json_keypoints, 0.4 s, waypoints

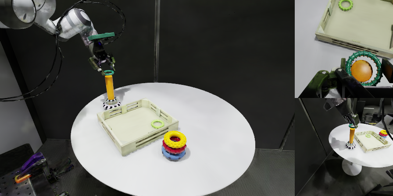R 630 277 216, 7 -60 -80, -99 -10 -1, 63. Camera 187 -489 531, 60 64 -48, 72 -69 0
{"arm": {"points": [622.3, 349.6, 311.8, 671.4, 281.5, 216.7, 589.3, 273.1, 216.1]}}

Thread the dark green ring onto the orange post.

{"arm": {"points": [620.7, 347.5, 262.8, 649.4, 277.5, 167.3, 607.0, 273.4, 167.1]}}
